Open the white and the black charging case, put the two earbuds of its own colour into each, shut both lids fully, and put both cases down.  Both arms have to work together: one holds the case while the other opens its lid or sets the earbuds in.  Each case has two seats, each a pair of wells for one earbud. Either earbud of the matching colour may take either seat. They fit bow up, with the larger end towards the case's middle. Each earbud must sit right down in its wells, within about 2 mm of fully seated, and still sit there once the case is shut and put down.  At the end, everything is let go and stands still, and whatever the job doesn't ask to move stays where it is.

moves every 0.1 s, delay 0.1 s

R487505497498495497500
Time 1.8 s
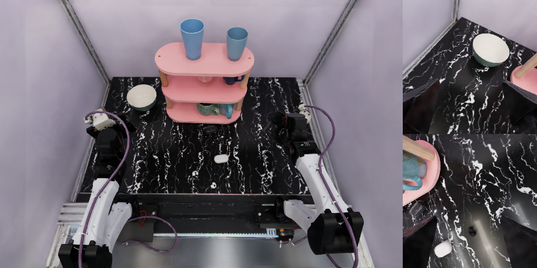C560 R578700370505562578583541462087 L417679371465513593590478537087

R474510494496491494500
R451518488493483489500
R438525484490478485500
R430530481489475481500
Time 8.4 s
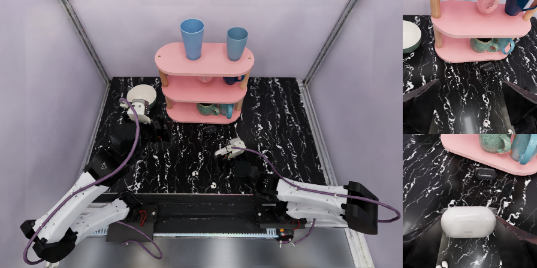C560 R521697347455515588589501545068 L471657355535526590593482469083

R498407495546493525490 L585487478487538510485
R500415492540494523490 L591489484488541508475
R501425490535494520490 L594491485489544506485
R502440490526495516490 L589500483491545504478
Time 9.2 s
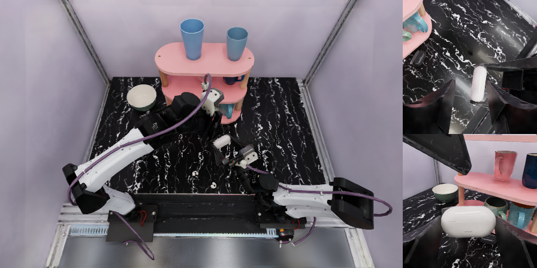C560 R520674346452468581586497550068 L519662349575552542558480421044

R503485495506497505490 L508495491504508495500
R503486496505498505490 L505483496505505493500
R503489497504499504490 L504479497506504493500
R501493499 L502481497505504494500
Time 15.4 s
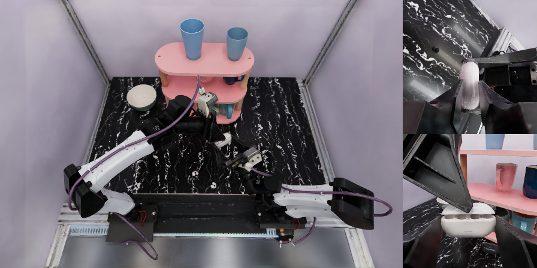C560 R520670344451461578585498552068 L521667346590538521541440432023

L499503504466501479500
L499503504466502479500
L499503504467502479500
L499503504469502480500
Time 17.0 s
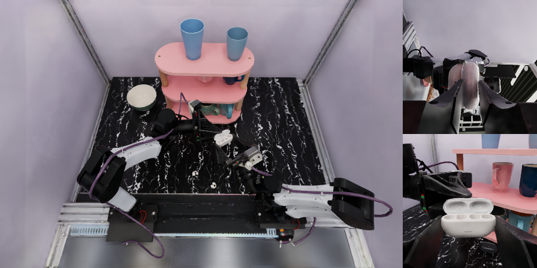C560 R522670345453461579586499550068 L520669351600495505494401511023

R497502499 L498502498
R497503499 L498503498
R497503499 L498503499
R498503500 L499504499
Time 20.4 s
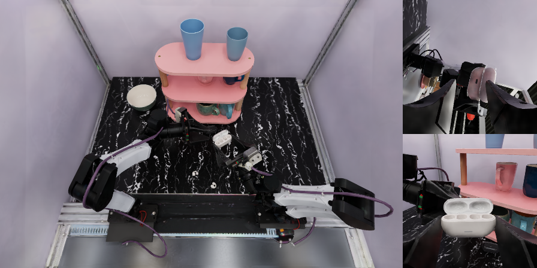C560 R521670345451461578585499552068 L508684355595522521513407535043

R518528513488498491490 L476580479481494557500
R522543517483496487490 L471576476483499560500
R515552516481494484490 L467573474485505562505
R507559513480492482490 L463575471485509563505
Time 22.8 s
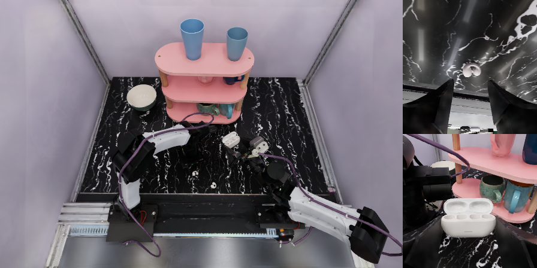C560 R530684351444486582583500556068 L492736340502600491594502533048

R500498500 L502500501
R500498500 L502500501
R500498500
R500498500
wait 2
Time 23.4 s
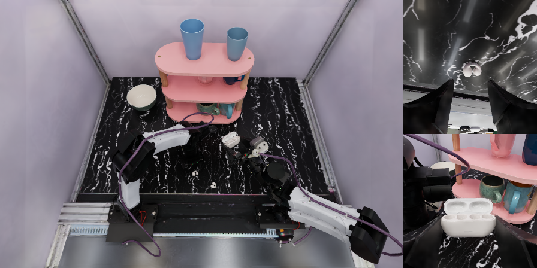C560 R530683351444485582583500556068 L492736340501600490594502533048

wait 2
L501504499500500500495
L501508499500501500495
L502511498
L502511500
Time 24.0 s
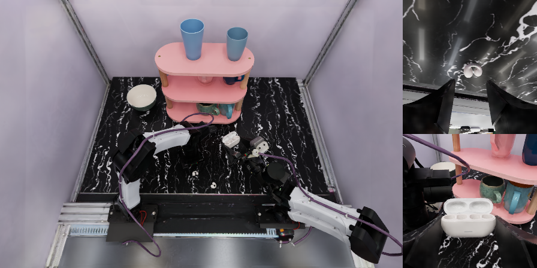C560 R530683351444485582583500556068 L492737339501599490594503533045

L503510501
L504510502
L504510502
L504510502
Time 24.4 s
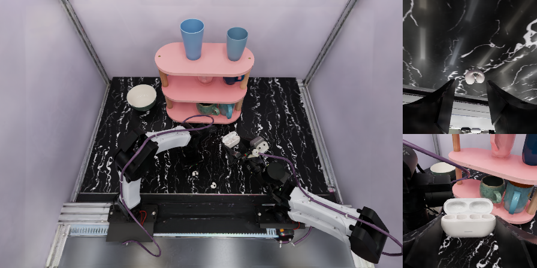C560 R530683351444485582583500556068 L492739339500599489594504533044

L504507502
L504504503
L504502502
L503502502
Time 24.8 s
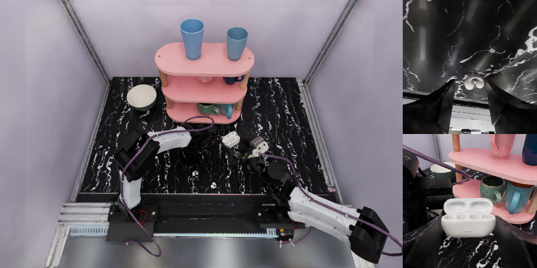C560 R530683351444485582583500556068 L492741339500599489594503533044

L503502502
L503502502
L502501501
hold
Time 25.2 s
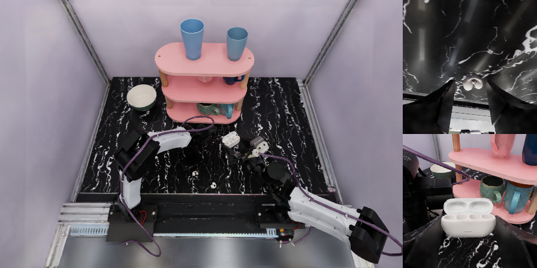C560 R530683351444485582583500556068 L492741339501600490594502533044

hold
hold
hold
hold
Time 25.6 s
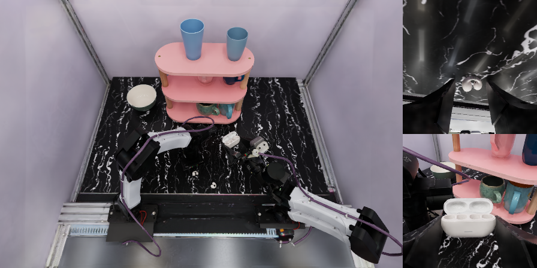C560 R530683351444485582583500556068 L493742339501600490595502533044

L500500500500500500474
L500499500500500500474
L500500500500500500480
L500500500500500500493
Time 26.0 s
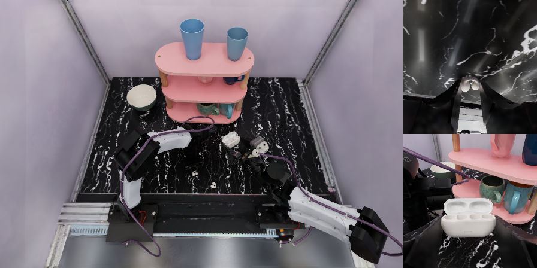C560 R530683351444485582583500556068 L493742339501600490595502533026

L500500500500500500493
L500499500500500500493
L500486500
L500472500
R497507504 L496453506501500499490
R495514509 L494437513503499498490
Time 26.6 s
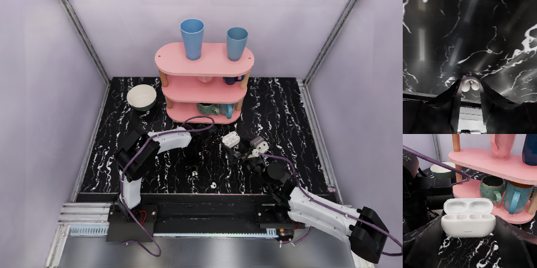C560 R530683351445485582583500556068 L493739339500599490594503533026

R487521513500499499490 L480424524506499496490
R482524514 L465420532508498497490
R468515510503498500490 L447421531509498499490
R457503506507498502490 L438423526509499500490
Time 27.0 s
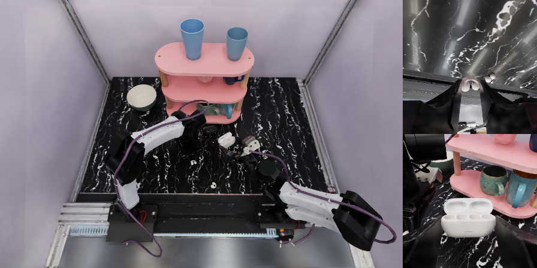C560 R525696356444495583583498556068 L488718349507600498593495537026

R441490502510499502490 L436422514510500502490
R429477503513501503490 L436420507512501503490
R427471505514503504490 L460421509517499505490
R430476505512505502490 L482423513521497506490
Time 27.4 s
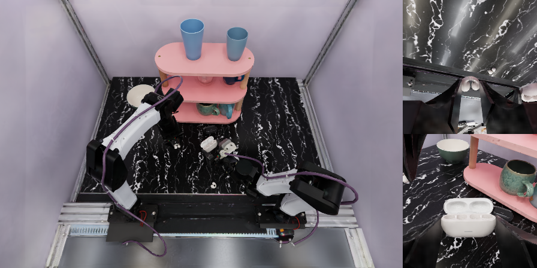C560 R506700355439495579579492561068 L474699355507599509591490540026

R447483505510506501490 L518442514521495504490
R460488504507505499490 L543462511519493502490
R481491504505505499490 L544492506513493501490
R493492503504504500490 L535510508509491501490
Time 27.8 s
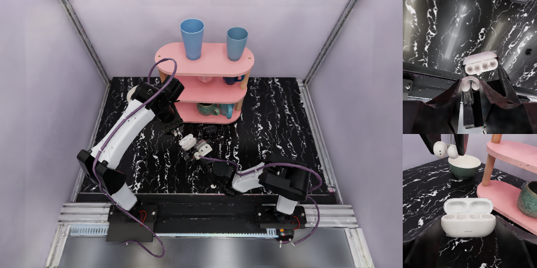C560 R487697357441488580580487558068 L483681358507595530591482536026

R499494502503503500490 L517518511507491500490
R499495500 L507520515507492499490
R498496499 L505513514506494498490
R498495499 L504503513506496497490
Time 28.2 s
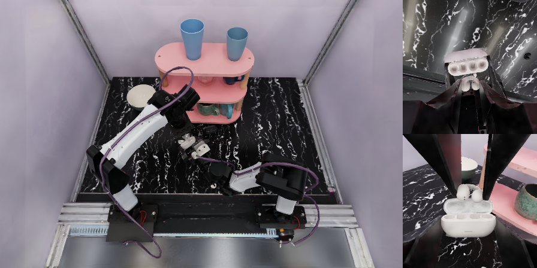C560 R487696357443487581582486556068 L486690357502595530590485541026

R497496499 L504492512507497496490
R498497500 L502491510507498497490
L501492508506498498490
L500492508506498498490
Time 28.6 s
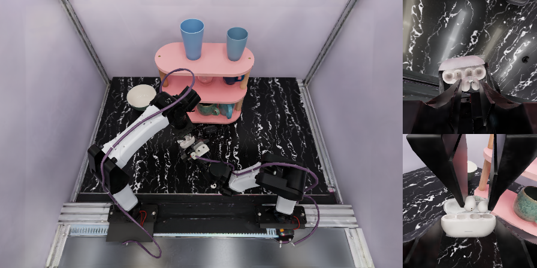C560 R486695357443486581582486555068 L487690359503595532589482542026

L500492506505499499490
L499493504503499499490
L499495501
L500496501
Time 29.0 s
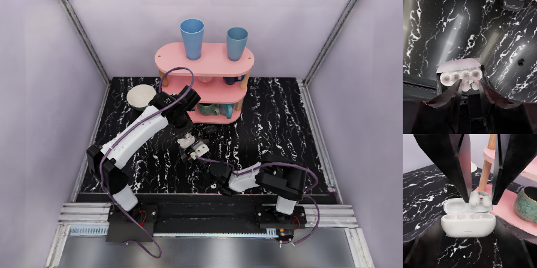C560 R486695357443486581582486555068 L487689360504593536588480542026

L501497500
L501498500
L501498500
L501498500
L501498500
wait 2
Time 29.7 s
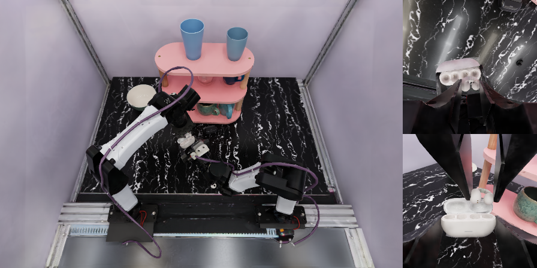C560 R486695357443486581582486555068 L487688361504593536588479542026

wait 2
L500505500501500500490
L500509500
L500512501
L500514502502499500490
L501514503
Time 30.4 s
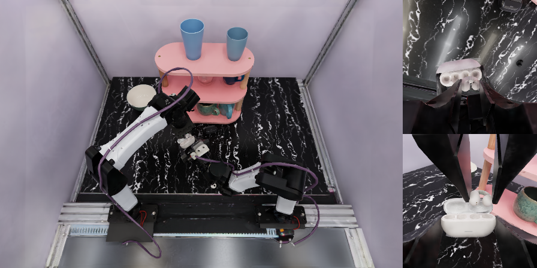C560 R486695357443486581582486555068 L487690361504593537588479543026

L501514503
L502513503
L502511502
L502509501
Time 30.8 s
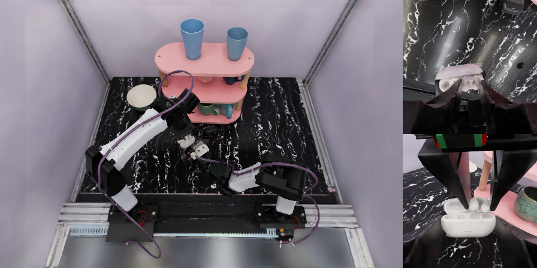C560 R486695357443486581582486555068 L487692361504593538588479543026

L501506501
L500505501
L500505500
L499505500
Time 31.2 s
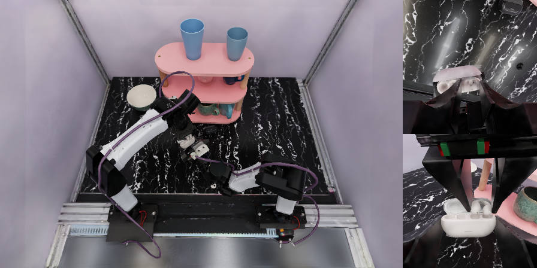C560 R486695357443486581582486555068 L488693361505592538588478543026

L499504500
L500503500
hold
hold
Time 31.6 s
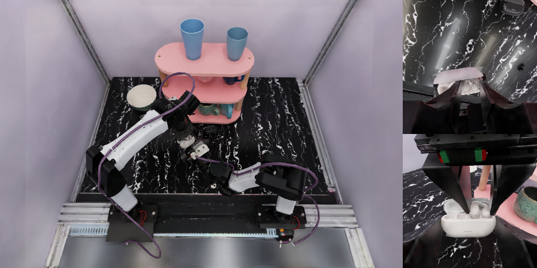C560 R486695357443486581582486555068 L488694361504592538588478543026

hold
hold
hold
L499500500500500500514
L500500500500500500507
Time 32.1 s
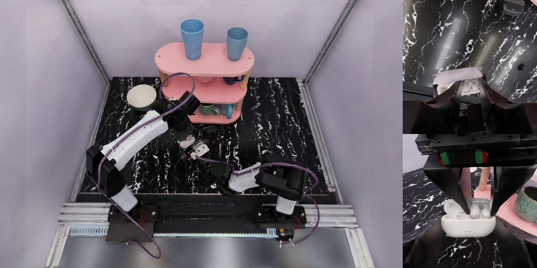C560 R486695357443486581582486555068 L488694361504592539588478543026

L500500500500500500505
hold
hold
hold
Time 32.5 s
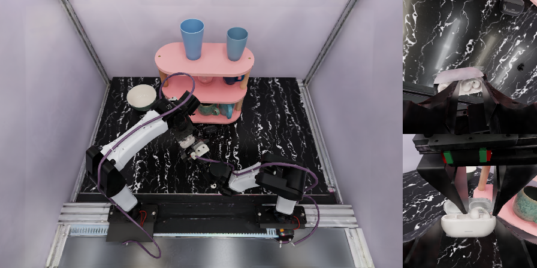C560 R487695357443486581582486555068 L488694361504592539588478543033

hold
L497491501
L495482502
L490473497499507503500
L485469491497515506500
R514501506499497501490 L475482480494531513500
R527503512498495501490 L468495470491543518500
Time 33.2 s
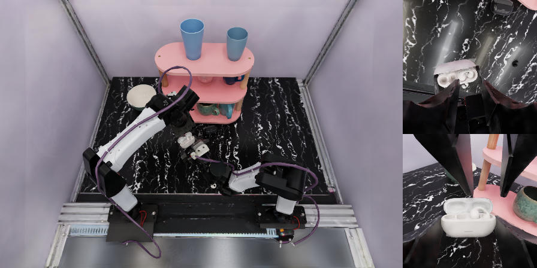C560 R486695357443486581582486555068 L486685361506591541591478535033

R551505522497491503490 L466503463489554519500
R570500532496489506490 L466502461489559518500
R575495532496486509490 L472505463490562516500
R569493527496482511490 L478508467491564515500
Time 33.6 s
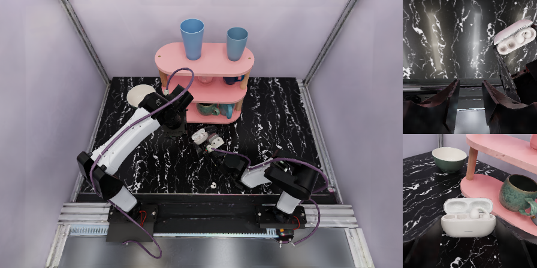C560 R508701369442491581581488557068 L478685353508594533599496489033

R556494518497479510490 L492515470491565513500
R548495513497477510490 L503519473491566512500
R534493504499478508490 L518525475492566511504
R524493499500479507490 L530530476492567509500
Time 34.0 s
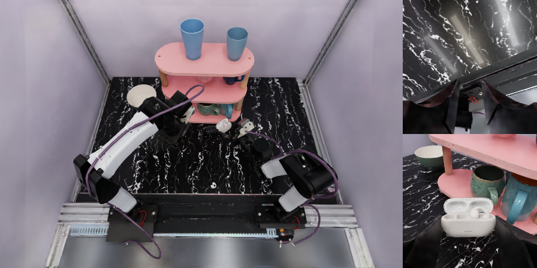C560 R531701380436490576577498564068 L476689347510597523578507437033

R507496492500483504490 L544539480492566509507
R497495490501487503490 L557547485492565508505
R493492491502491502490 L567556482492563507507
R496491495503495502490 L571560476492561505505
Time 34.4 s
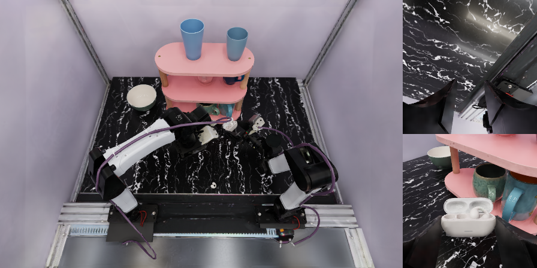C560 R533702379427490568568502573068 L489700341509599511526508404040

R499492497503497502490 L569562466493558503507
R500492499503499502490 L567563459493557502505
R501493500 L555564458493549502505
R502496501 L545564461493542501500
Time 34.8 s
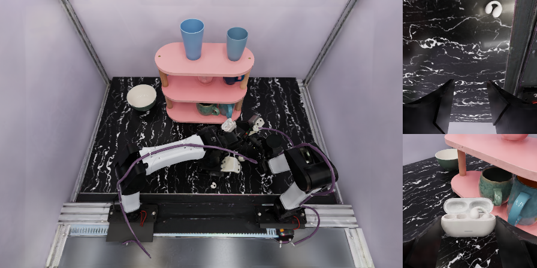C560 R532700378425488565566501575068 L509717330506600503472505404047

R502499502 L527560474493528501500
R502500502 L515553486494516499500
R502501501 L509535495495508498500
L507521496495505498500
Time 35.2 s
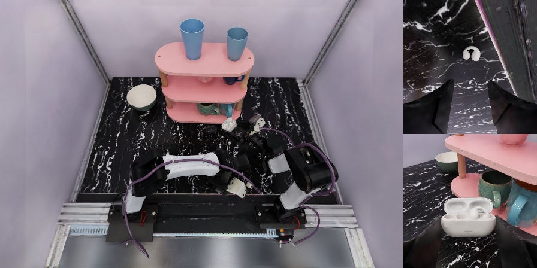C560 R532700378426487566566501575068 L514733324504600500452502412048

L507512496495504499500
L504510494494503500500
L501509493494503501500
L500509493494503502500
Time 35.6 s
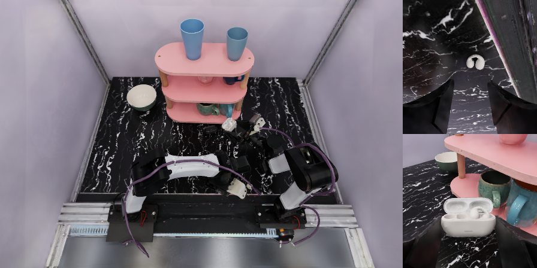C560 R532700378426487566566501575068 L516734324507600500451504413048

L499508494495502502500
L499505496496501501500
L500501498
L500498500
